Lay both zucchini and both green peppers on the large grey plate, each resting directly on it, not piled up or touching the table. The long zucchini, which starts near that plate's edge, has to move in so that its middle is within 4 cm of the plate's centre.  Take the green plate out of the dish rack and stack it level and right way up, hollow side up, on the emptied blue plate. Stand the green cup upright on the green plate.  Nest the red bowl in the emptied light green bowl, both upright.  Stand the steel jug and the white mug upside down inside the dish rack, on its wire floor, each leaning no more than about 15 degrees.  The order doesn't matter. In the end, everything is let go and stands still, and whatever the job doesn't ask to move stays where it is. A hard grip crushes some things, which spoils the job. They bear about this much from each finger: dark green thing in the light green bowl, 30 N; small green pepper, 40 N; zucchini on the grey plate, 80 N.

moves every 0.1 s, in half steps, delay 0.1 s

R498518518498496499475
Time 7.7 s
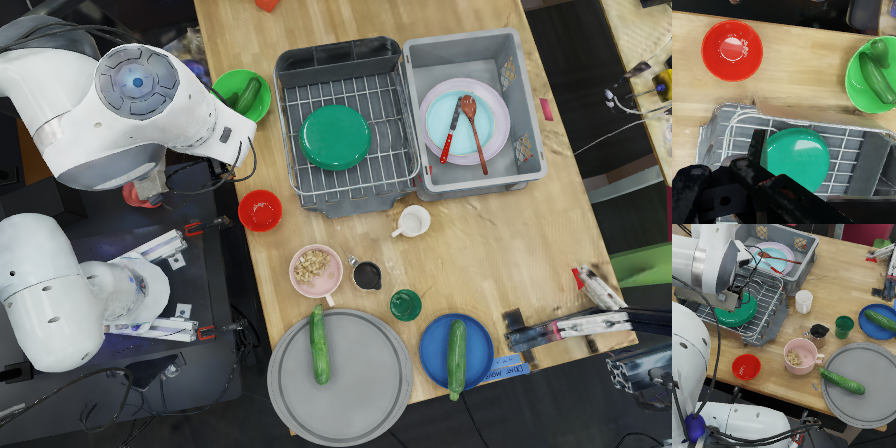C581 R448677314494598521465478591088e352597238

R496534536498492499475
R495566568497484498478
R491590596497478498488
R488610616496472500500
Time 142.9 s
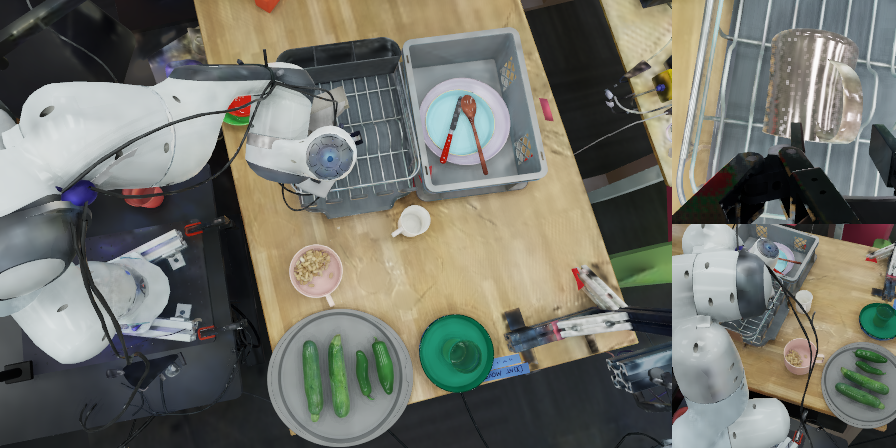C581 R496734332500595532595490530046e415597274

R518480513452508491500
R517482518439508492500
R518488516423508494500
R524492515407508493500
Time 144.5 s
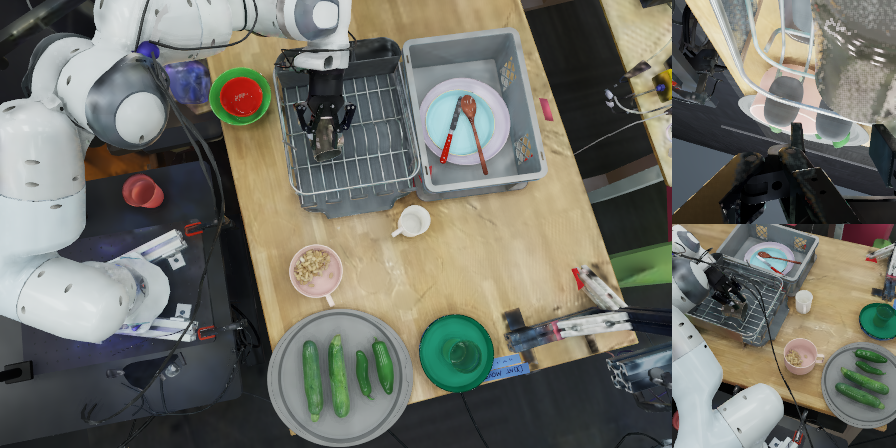C581 R493736331495559420595527514046e419637317

R525474521494494487500
R518480516496496488500
R511490512496496491500
R506498506496498495500
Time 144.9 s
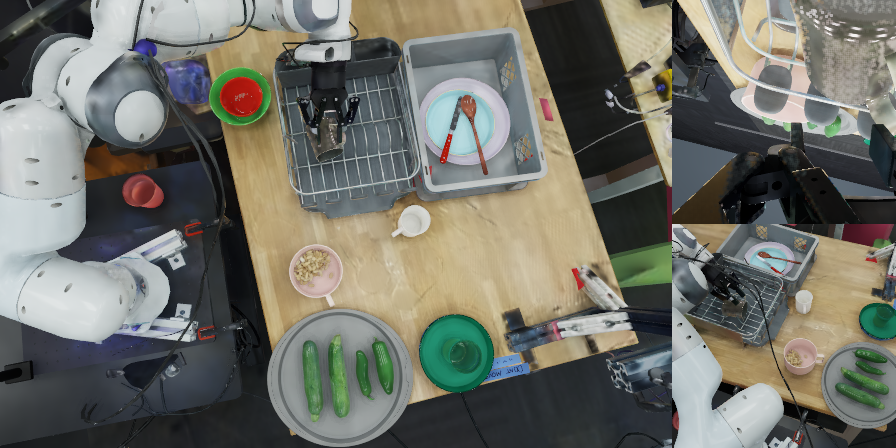C581 R495733333500558419596522516046e419638318

hold
R501502498
R502502497
hold
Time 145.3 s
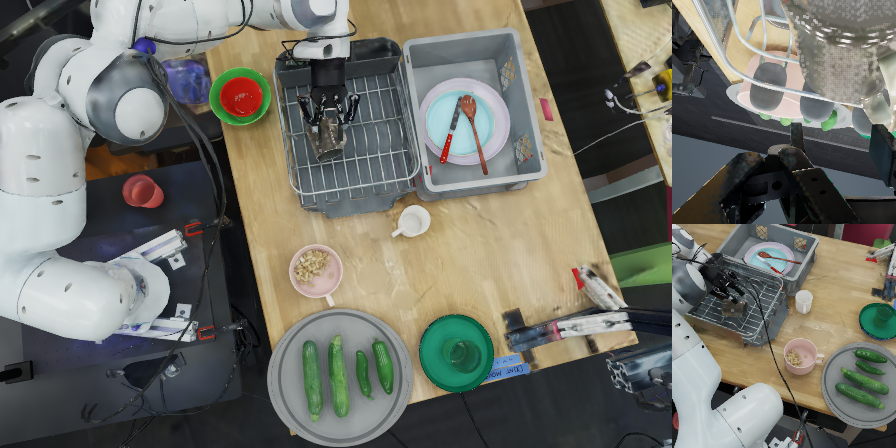C581 R496733334501557418597521516046e418639319

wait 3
R503486502
R508474505
R525474513
R539478520
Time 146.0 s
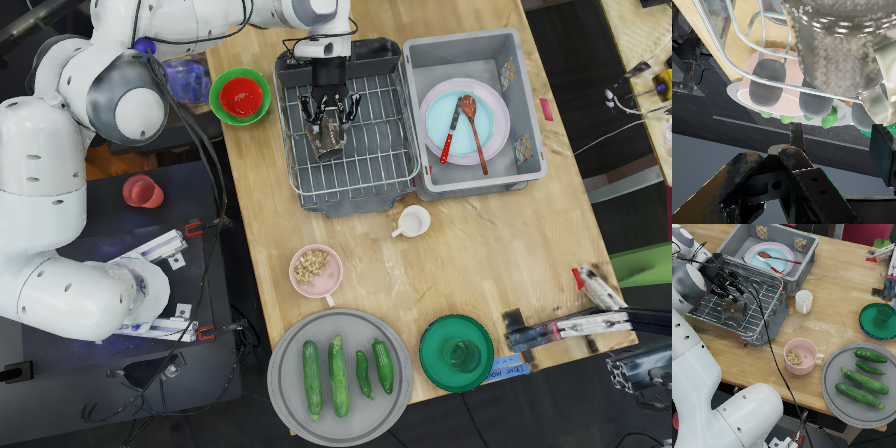C581 R497731334501557418597520515046e419639319

R535488515
R527500510
R516508505
R507508504
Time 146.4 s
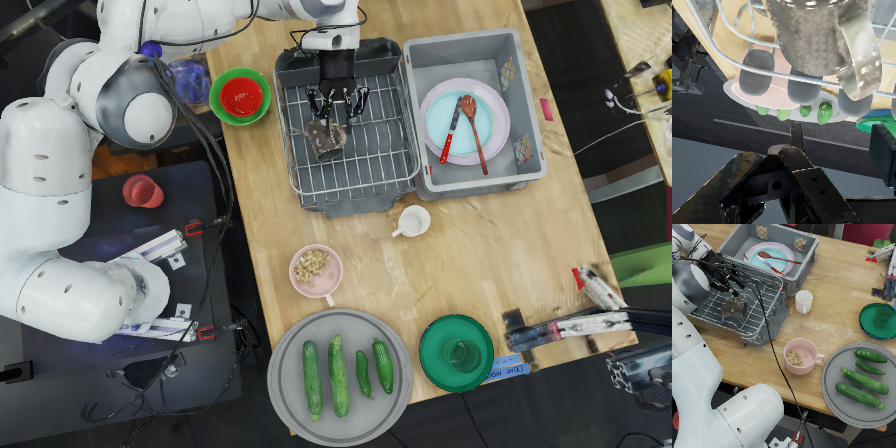C581 R501728336501557418597519515046e421641319

R504506505
R503504502
R503502502
hold
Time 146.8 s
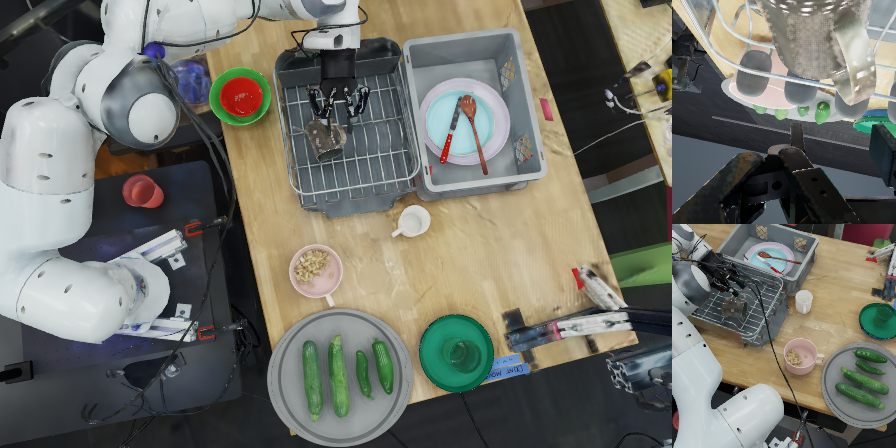C581 R501729336501557418597520516046e421643319

hold
hold
R497502501
R496502502
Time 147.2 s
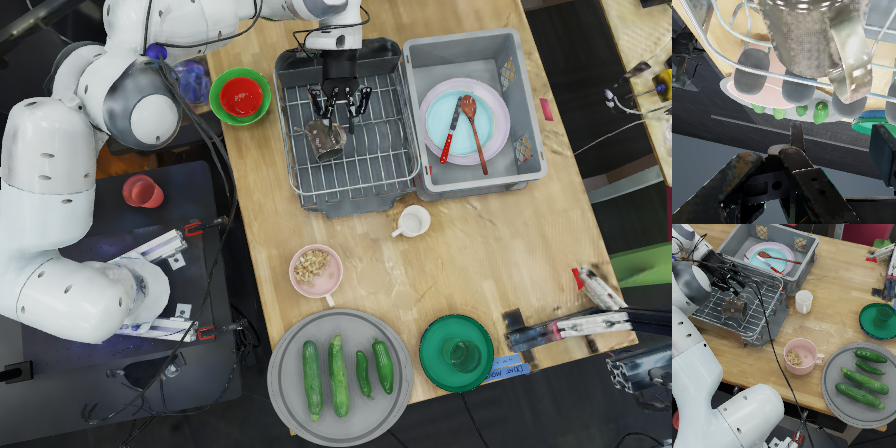C581 R502729336501557418596521516046e422644319

R496502502
R497502501
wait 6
R500516500
R504532500
R506544499
R509550501
R510546504
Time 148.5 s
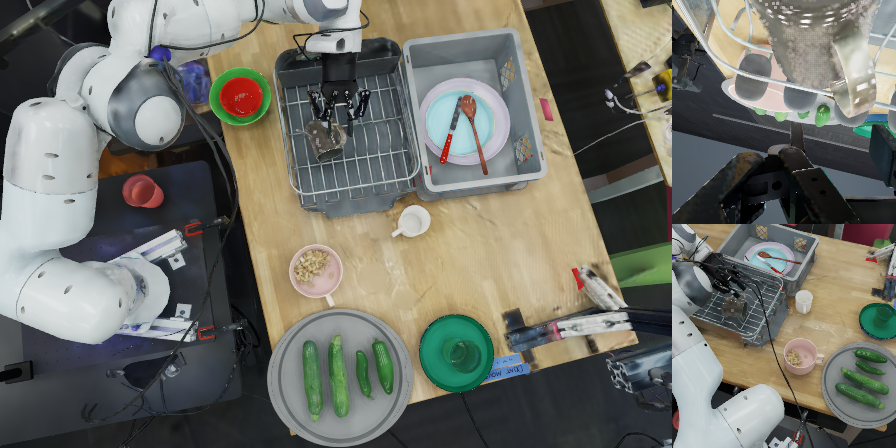C581 R501732335500556417596523516046e422645319

R509542508505500496500
R508530510506500494500
R507520511506500494500
R505514510506502494484
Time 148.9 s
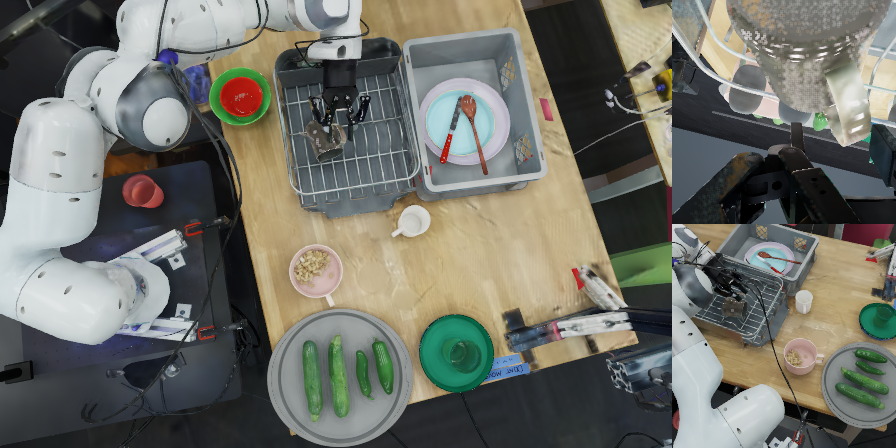C581 R502736335500555417596523516046e423648320

R505512510506502494484
R505512510505502496486
R505512508505502496500
R506510506
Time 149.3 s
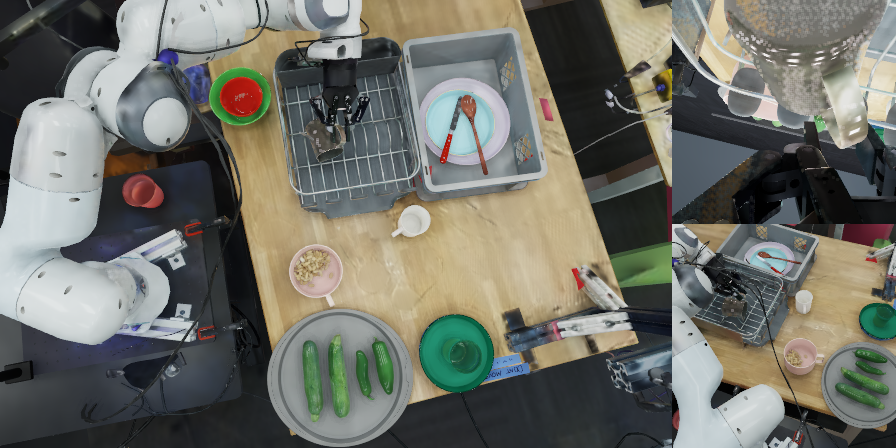C581 R502737336501557418596522516029e423648320

R505508503
R503504502
hold
hold
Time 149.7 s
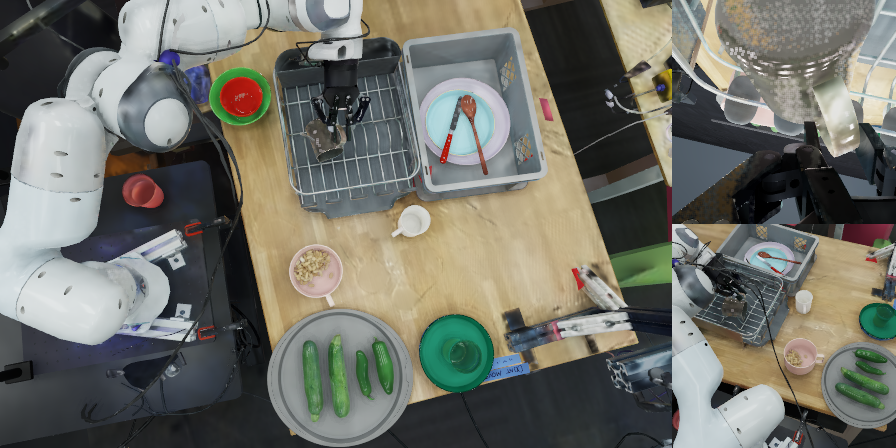C581 R502738336501558418596521516029e424648320

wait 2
R493496496
R485492493
R479490492
R471488489
R464486486
R457484485
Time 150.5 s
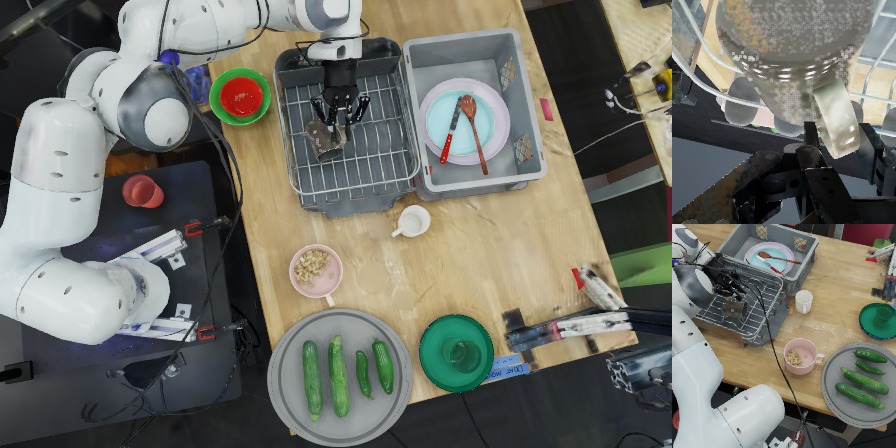C581 R502738336501557418597521516029e423648320

R456484484
R457482482
R464484482
R470486483
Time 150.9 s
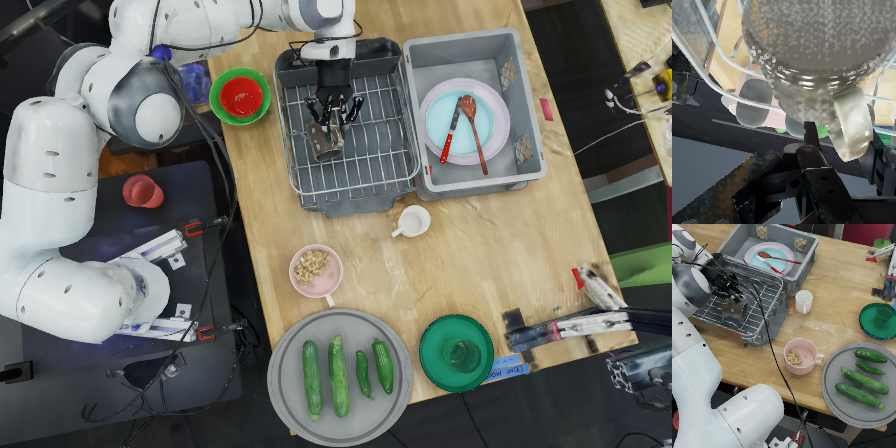C581 R499738336501557418597521516029e421645320

R476486485
R479488484
R482490484
R484494480
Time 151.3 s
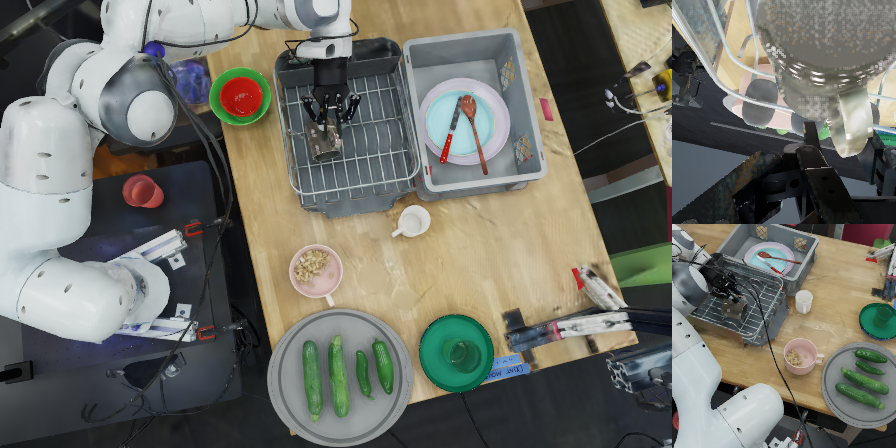C581 R496736337501559419597520516029e419642319

R491500480
R497506482
R503506488
R503504495
